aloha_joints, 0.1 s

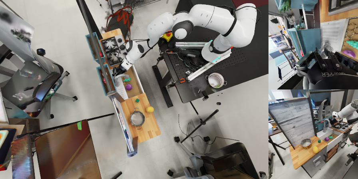R joints -33 90 24 -54 -112 194 -14, 786 -87 103, 72 18 -67, -69 8 -72, 36. Camera 733 306 1244, -6 -19 -98, -96 29 0
[-0.583, 1.565, 0.415, -0.938, -1.961, 3.389, -0.247, 0.41]

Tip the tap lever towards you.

[-0.660, 1.590, 0.550, -0.983, -2.110, 3.306, -0.253, 0.41]
